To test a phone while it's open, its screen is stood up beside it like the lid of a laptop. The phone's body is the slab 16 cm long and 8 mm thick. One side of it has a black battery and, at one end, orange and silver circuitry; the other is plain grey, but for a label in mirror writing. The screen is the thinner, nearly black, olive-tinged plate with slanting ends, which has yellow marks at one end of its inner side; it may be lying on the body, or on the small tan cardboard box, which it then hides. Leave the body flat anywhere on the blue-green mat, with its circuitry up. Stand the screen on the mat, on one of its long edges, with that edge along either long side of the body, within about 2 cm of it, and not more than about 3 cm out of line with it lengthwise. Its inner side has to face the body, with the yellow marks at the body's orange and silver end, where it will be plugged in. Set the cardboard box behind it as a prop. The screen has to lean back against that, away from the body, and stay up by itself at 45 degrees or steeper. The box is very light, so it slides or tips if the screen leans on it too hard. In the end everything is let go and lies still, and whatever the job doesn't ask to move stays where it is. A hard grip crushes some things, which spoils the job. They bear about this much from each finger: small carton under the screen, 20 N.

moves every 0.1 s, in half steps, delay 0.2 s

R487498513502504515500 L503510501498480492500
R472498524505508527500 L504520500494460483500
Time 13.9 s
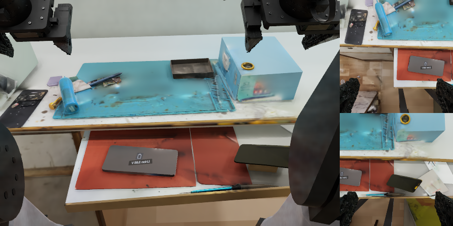C541 R542559359499589546600500503094 L445558358499589546600500503094

R458498542505514546500 L518542503485442476500
R446498558506516560500 L527556507482432474500
R441498569504518568500 L536570509477426474500
R440492574504520572500 L534576510477420477500
R438488575501520574500 L532574511480416482500
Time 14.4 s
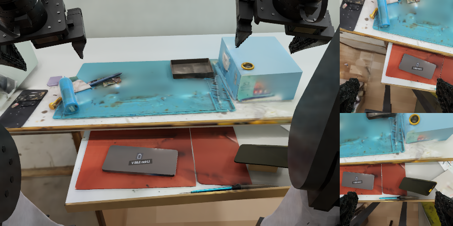C541 R537561364483588545597522495094 L451565359500593537595488530094

R438486575499520575500 L532572514483414487500
R438484575495518576500 L532572514484414493500
R438478575493518577500 L532572514487412498500
R438476575488516577500 L532574514490412503500
R438474575487514576500 L531576512491412508500
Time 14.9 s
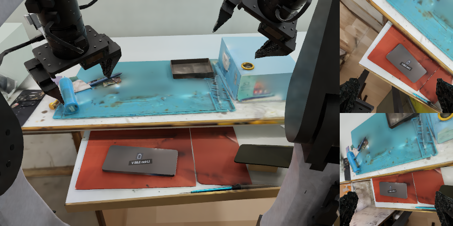C541 R527565377455578543579557478094 L460581360496598520571489569094

R437472573485512575500 L529576513496412512500
R438472571480508575500 L529576513499414517500
R437472569477506575500 L535584519504422519500
R434472568476502576500 L539594526509432518500
R433474564474500572500 L529608520508450516500
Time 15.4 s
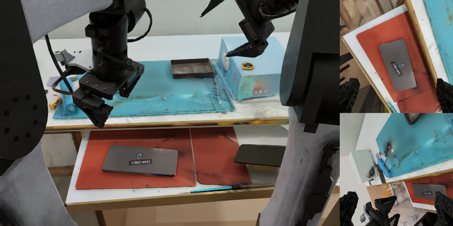C541 R521567389434563540550577462094 L468595362486598510537496593094

R437474562473496568500 L516614514507466515500
R447476551478494556500 L498602501504478514500
R455480541481494546500 L491588496500488512500
R464480529487494536500 L486560492498494513500
R470480523491494531500 L485542490496496512500
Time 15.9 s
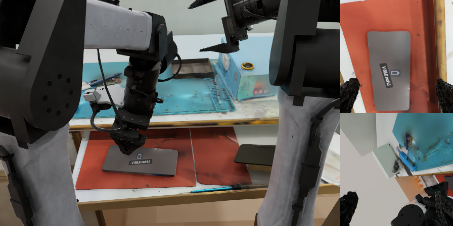C541 R512569401416544533521581445094 L474616363478597505514498599094

R474478516496492524500 L486522492497498511500
R480478510499492517500 L487514489496498509500
R484478505501494513500 L487508489495498510500
R484480500501494513500 L486506488495498510500
R485482498500494512500 L486506488495498510500
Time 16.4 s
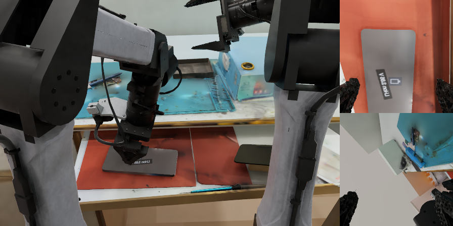C541 R509570405412537530513580441094 L474622363477597506513497599094

R485484498500494512500 L486506488495500510500
R487486498501494509500 L487506487495500510500
R490490499500496507500 L489504486494500509500
R496496500 L493502488494500506500
L493500488495500503500
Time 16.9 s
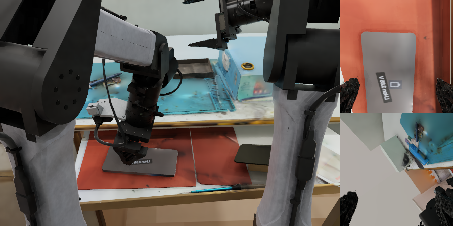C541 R508567405410533529511581442094 L473623363474596506512498599094

L495500489
L495498489
L498498492
L499498494
hold
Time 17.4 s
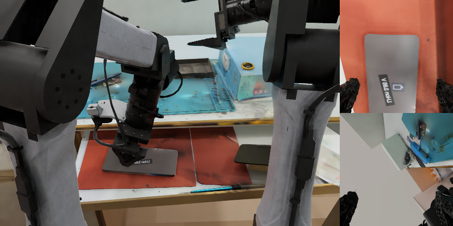C541 R507567405409532528510580441094 L472623362473596504512499599094

hold
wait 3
L504504502
L505510504503500498500
L508516505
L507514508
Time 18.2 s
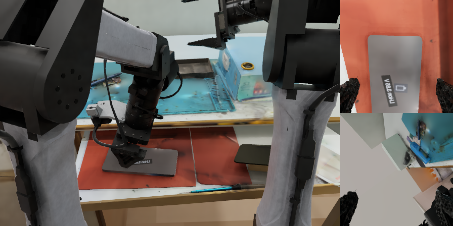C541 R507567405409532528510580441094 L472623361472596503512501599094

L511514514508500498500
L512516516510500497500
L512520516510500497500
L511522519510500497500
L512522523510500497500
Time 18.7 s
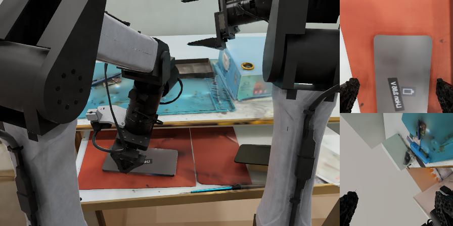C541 R507567405409532528510580441094 L471626359471596501513503599094

L510522524510500497500
L509524523510500497500
L509526523510500497500
L509524523510500497500
L510526524510500497500
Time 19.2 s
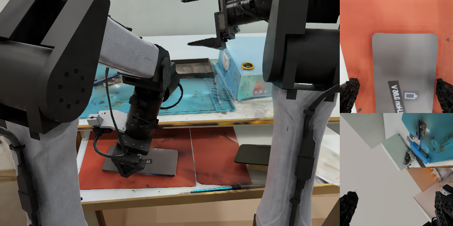C541 R507567405409532528510580441094 L472629358471596501513503599094

L510526524510500497500
L510524524510500497500
L509526523507500496500
L500500500500500500500
L500500500
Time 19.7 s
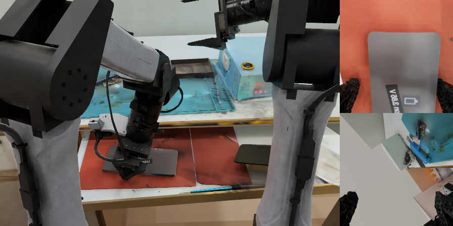C541 R507567405409532528510580441094 L472630359471596502513501599094

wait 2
L500500500500500500493
L500500500500500500493
L500500500500500500486
L500500500500500500486
L500500500500500500486
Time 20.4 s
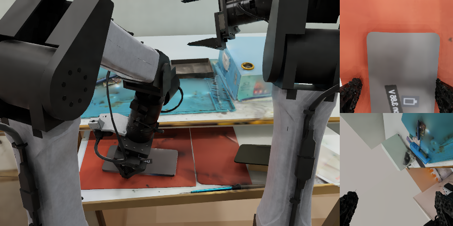C541 R507567405409532528510580441094 L472630359471596502513501599086

L500502500500500500486
L500500500500500500486
L500500500500500500493
L500500500500500500493
L500500500500500500493
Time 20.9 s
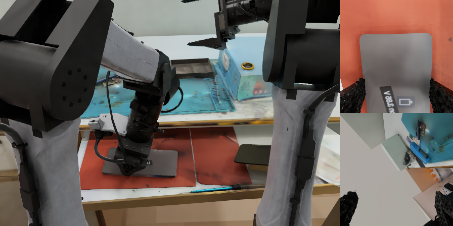C541 R507567405409532528510580441094 L472630359471596502513501599075

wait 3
R502500499 L493488485492500502490
R501500497 L489474470487500506490
R502498496 L486430466484500505490
R505498497 L486384466484500505490
R508496498 L519348507500500484490
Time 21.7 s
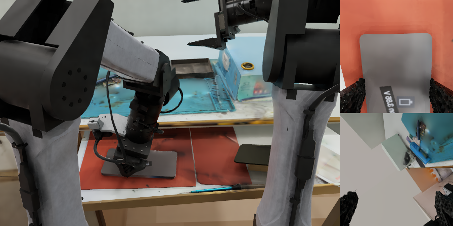C541 R507567405409532528510580441094 L471630357470595499513505599075

R509496499 L547332542516500460490
R507496503 L556350569525496438490
R504498507504500500500 L554376582529494424490
R500502507 L548398590532496418490
R496504509 L555402598539500413490
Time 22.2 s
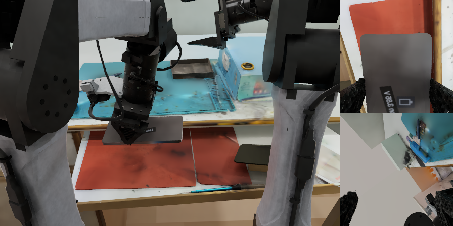C541 R507567404409532528510580441094 L475606363484599504511498599075

R494506509 L563398612551508411490
R489508509 L569384629563512408490
R487510510 L569372641574516410490
R489510509 L568362646584520411490
R491508508 L566358647591526414490
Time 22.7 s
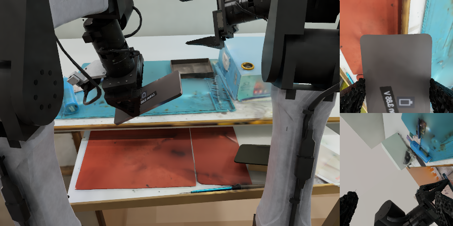C541 R506567405409532527510580440094 L479598376526596515499485599075

R494504509506502499500 L561360643594532420490
R494504506506502499500 L557372632595538426490
R494500506506500499500 L554384624594542431490
R493496504508500498500 L550406617592544440490
R495494503509500499500 L545414609591546445490
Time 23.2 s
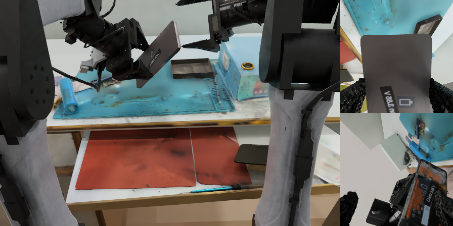C541 R504569406409532527510578439094 L486585397563566542491453588075

R496494505509500499500 L536424590581542456490
R498494504509500499500 L528430577572538464490
R498494501509500499500 L520430556561530473490
R498496501506500499500 L515428547556526477490
R498496501506500499500 L509414534552522482490
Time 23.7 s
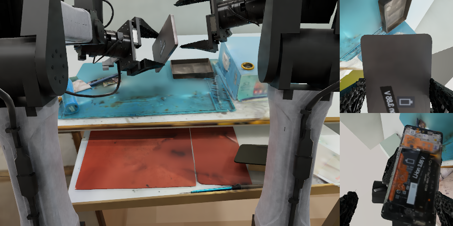C541 R503569406409532527510579439094 L492588413582537544490434575075

R498492501506500499500 L505408527548518487490
R499492498 L502408522545516489490
R499492498 L501412521541514491490
R501490497 L500418519539512491490
R501488497 L499422517539512491490
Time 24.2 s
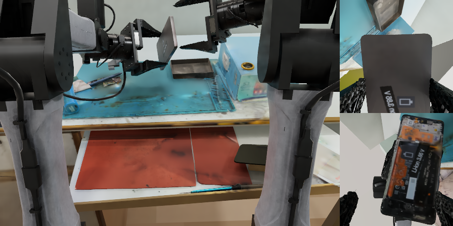C541 R503570406409532527510579440094 L494588416586530542489430571075

R500488496 L499430514535512493490
R500488496 L503446510529510494490
R499492498 L506462506521508496490
R500496500 L505480501515504498490
L502490503509502499490
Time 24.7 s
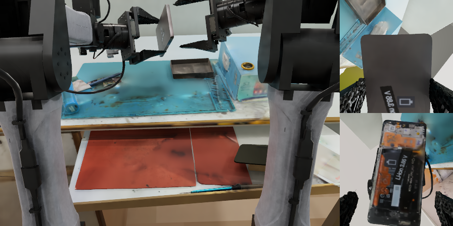C541 R503569406409532528511580441094 L493579418589521541489422562075

L502496503
hold
L501504502
L500506500
L500506500
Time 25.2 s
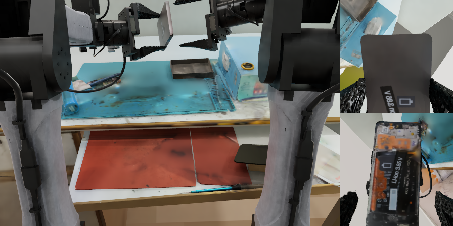C541 R503569406409532528511580441094 L494577418589518541490419558075

L500506500
L500506500
L500506500
L500506500
L500504500
L500504500
L500504500
L500504500
L498504501
L498504501
R500504500 L498504501
R500504500 L500504500
R494506501493502497500 L498504501
R487508506488504496500 L498504501
R476508510490504495500 L500504500
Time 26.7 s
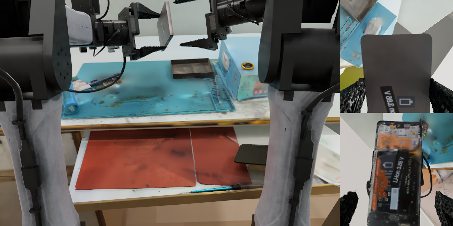C541 R503568406410532528511581442094 L494577418589518541490419558075

R466508514492502495500
R466514514493502497500
R470514516
R482516516
R489520513500502500500
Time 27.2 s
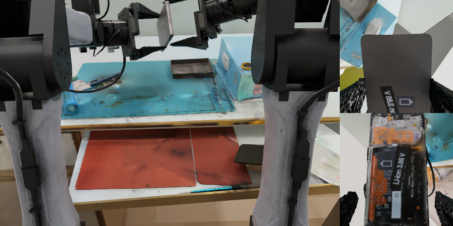C541 R497568406410536526513577438094 L493577419589519542489420558075

R497520511
R500520507
R500522507500502500493
R500522507500502500493
R501522506500502500486
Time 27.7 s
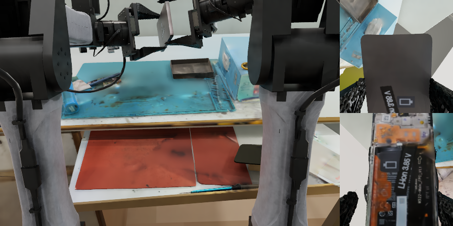C541 R494568407410536526513578438091 L493578418589519542489420559075

R501518506500500500486
R501512506502500499486
R501506506503500501486
R501504506504500500486 L502498496
R501504506504500500493 L502498496
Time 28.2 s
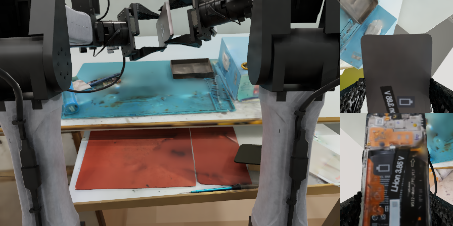C541 R494570407410536526512576437075 L493578419588519542489420559075

R501502506504500500493 L502496496
R501500506504500500493 L501496495
R501500506 L501496495
R501500506 L501496495
R500500504 L501496495
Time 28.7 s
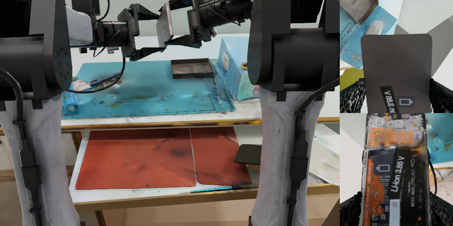C541 R494570407410536526512576437075 L493578419588519543489420559075

R501500506 L502496496
R503500505 L502496496
R503500505 L502496496
R502500503 L501496495
R502500503 L502496496
R502500503 L502496496
R502500503 L502496496
L502496496
L502496496
L502496496500502500520
L502498496499502498520
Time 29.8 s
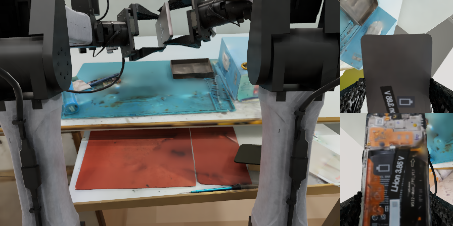C541 R494570407410535526512577437075 L493578419588519543489420559075

L501498497500500500514
R498496485490498503490 L495504508499494503500
R496494481486498504490 L495504510500492504500
R496494481486498504490 L495506510500492504500
R496494481486498504490 L486506499498494504500
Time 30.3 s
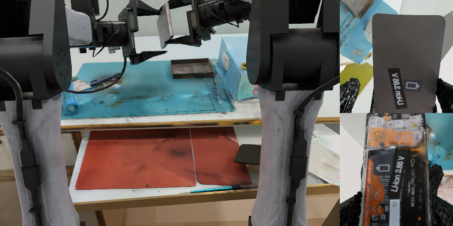C541 R494571410411536529514580442075 L494577417591517539490420559093

R497494483489498505490 L477508486498498504500
R497490488493498504490 L448506468495502503500
R498488492 L422502452495504503500
R498492497508496498490 L393488462501502502500
R500498500516494492490 L384476479504500500500
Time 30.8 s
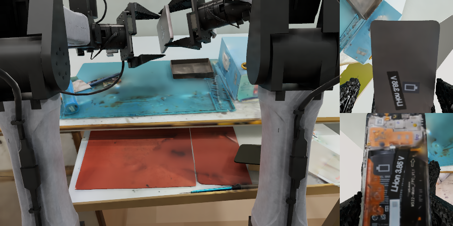C541 R494572408411537526513577437075 L489580415590520538491422562093

R500514504533490478490 L411470496509500499500
R503530510548486467490 L435470504511502498500
R504544514559482455490 L471496502505504497500
R500554516564476447490 L487510501500504496500
R497562514566472443490 L497516502497506495500
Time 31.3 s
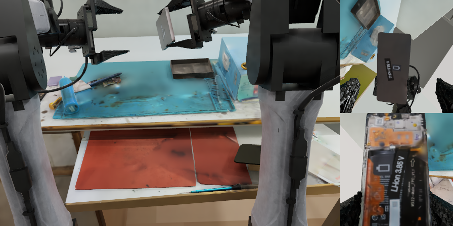C541 R495573409413541528525585453075 L470574414588519544489419557093

R498568515565470442490 L497516502495504496500
R501572518564468440490 L495516503495504496500
R501576518561466439490 L496512505
R503580517560462438490 L495508503
R503582517558460437490 L496502500
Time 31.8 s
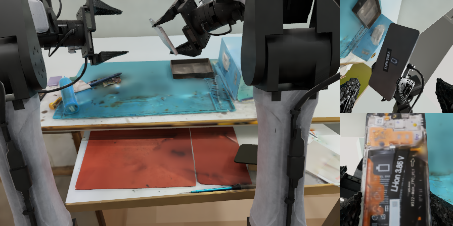C541 R494579410421553530553584490075 L470575414589519542489420559093

R505580516555458436490 L496496500
R507578515555456436490 L498496501
R507576515552454436490
R508574516550452437490
R509576515548450436490
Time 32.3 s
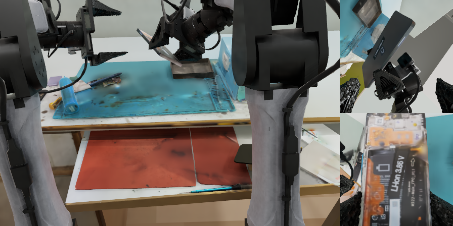C541 R492589412432566532573560532075 L470575414589518541489420559093

R509574515548448436490
R509568518546448437490
R508562521546448437490
R504568521535460450490
R499572522527470463490
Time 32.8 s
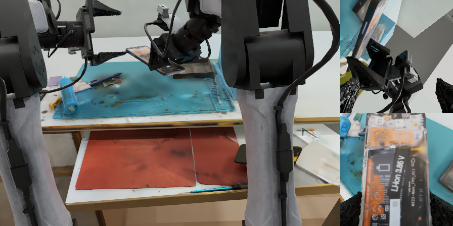C541 R491600413445577532570522568075 L470575414589518541489420559093

R503566517518484475490
R507562512510492482490
R509548511508498486490
R507534515508500490490
R507528515508502490490
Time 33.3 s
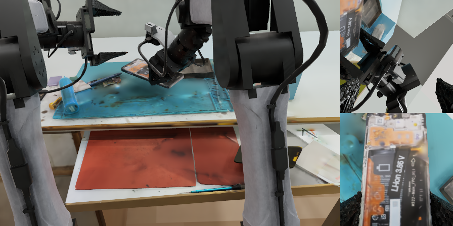C541 R490608412452582530559506580075 L470575414589518541489420559093

R506526513506502491490
R506526510506502491490
R506526510506502491490
R503522510505502492490
R502512511504502495490
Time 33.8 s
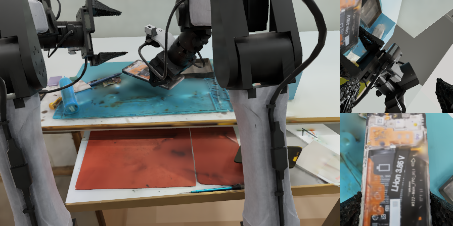C541 R491610413453583531559504580075 L470575414589518541489420559093

R501504509
R501500506
hold
hold
hold
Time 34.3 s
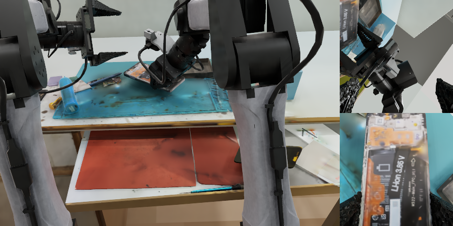C541 R491612414456583533560500580075 L470575414589518541489420559093

R502508499500500500490
R503512501
R503512501501500502490
R504514500
R504514500
R506514499
R505512501
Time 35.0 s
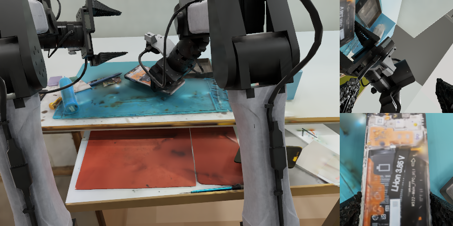C541 R491615414456583533560500580075 L470576414589518541489420559093

R507512500
R505508501
R505510501
R504510502
R504512502
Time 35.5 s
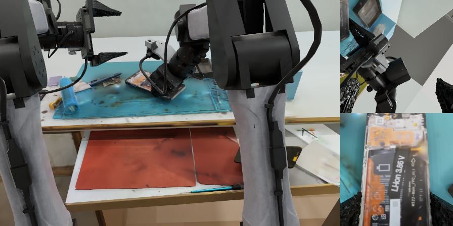C541 R491618413456583533560500580075 L470576414589518541489420559093

R504516502
R500500500500500500490
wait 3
R503500501500500500517
R503500501500500500517
R503500501500500500512
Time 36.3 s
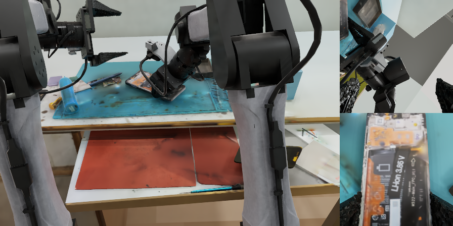C541 R491618413456583534560500580078 L470576414589518541489420559093

R503502498
R502502496
R504502495
R502502496
R502502496
R502502496
R502502496
R500502496
R500502496
R500502496
R501502497
R500502496
R500502496
R500502496
R501502497
R501502497
R501502497
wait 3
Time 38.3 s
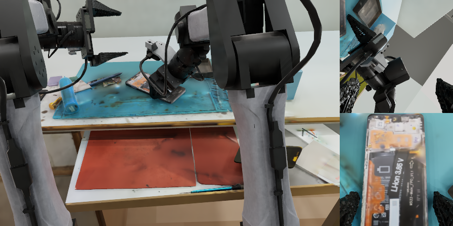C541 R491618413455583534560499580090 L470576414589518541489420559093

hold
R503496489495500499500
R504490479489500497500
R508450486487514501500
R512410497489526505500
R530410484483546506495
R546420472478560506495
R562434451473570505495
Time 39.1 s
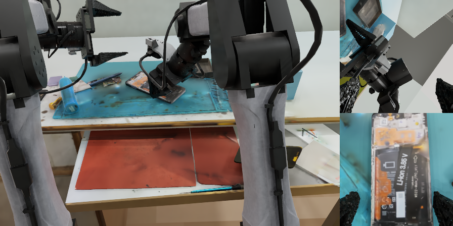C541 R492614412457585530565507576088 L470576414589518541489420559093

R572444442471578506495
R576454440470580504495
R574458441472582503500
R572462442472582503500
R571462440473584502500
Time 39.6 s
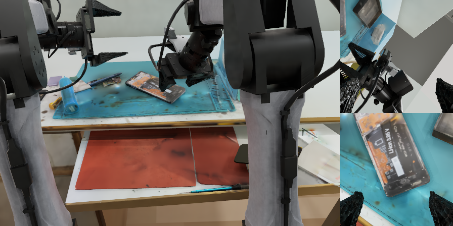C541 R502609401466590527589522540080 L470576414589518541489420559093

R573464439475584501500
R573464439475584501500
R573466439477584500500
R574470437477584500500
R573474435478584499500
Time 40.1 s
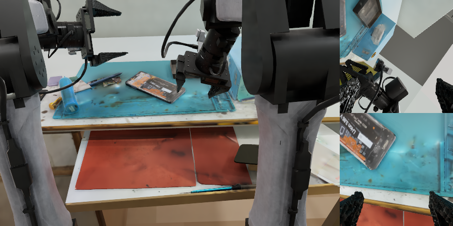C541 R514607391475594523596528490080 L470576414589518541489420559093

R573474432478584499500
R573474435479586496500
R572476433479586496500
R572478430480584494500
R573480428480584494500
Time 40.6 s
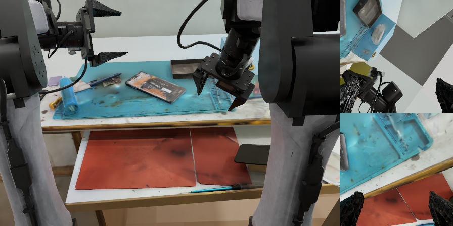C541 R525606381482597518581525446080 L470576414589518541489420559093

R573480428479584492500
R572482426479584492500
R571484424480584491500
R572484421479584489500
R570482422481584488500
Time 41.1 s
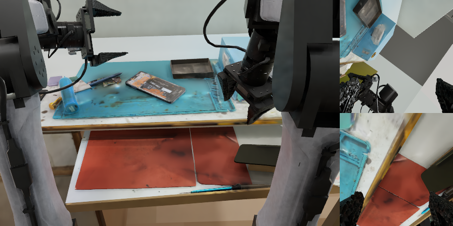C541 R537605371489599511545515412080 L470576414589518541489420559093

R572482426483584487500
R570504439487576487500
R570522450493570485500
R551542457494550487500
R536550471499532487500
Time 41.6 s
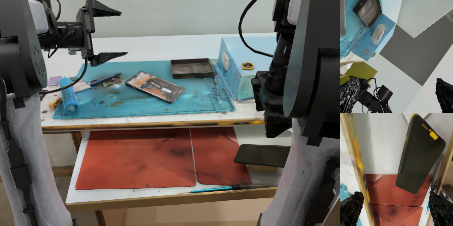C541 R549607360494600503498503400080 L470576414589518541489420559093

R523536484502518487500
R519524489502510487500
R520506498504508488500
R521498499504506488500
R519494500503506489500
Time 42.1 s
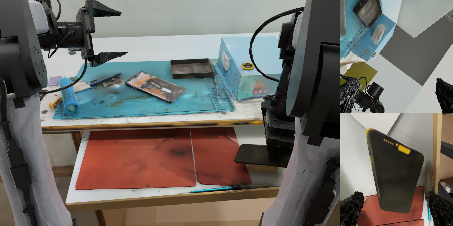C541 R552617354494600497483496402080 L470576414589518541489420559093

R520494498503506489500
R519494496503506489500
R519494496503506489500
R514492496502504492500
R511490498503502493500
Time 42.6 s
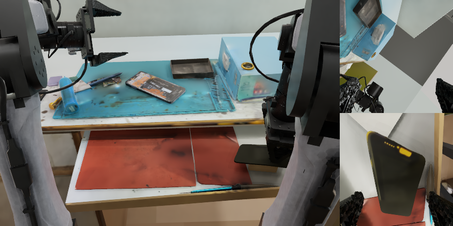C541 R553618354496600497481496402080 L470576414589518541489420559093

R507490500
R503494501
hold
hold
hold
